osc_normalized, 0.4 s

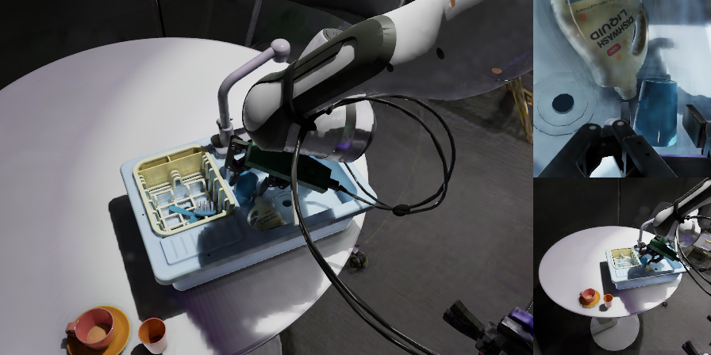R 682 -6 62, 33 27 -91, 74 53 42, 49. Camera 262 414 772, 43 -49 -76, -75 -66 0

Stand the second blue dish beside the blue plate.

[-0.003, 0.002, 0.002, -0.003, -0.003, 0.003, 0.84]
